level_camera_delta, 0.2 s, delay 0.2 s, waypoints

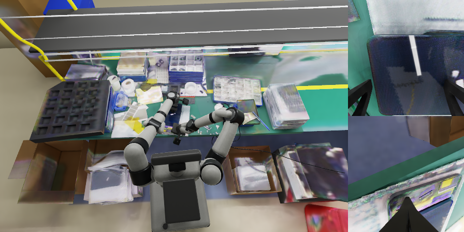R -23 1241 539, -44 88 19, -87 -47 15, 0. L -22 1234 748, 0 100 -1, -19 -1 -98, 89. Camera 1263, -2 88 47, 100 2 0

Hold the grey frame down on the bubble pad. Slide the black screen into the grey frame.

R504503499499500498500 L500503496497500501500
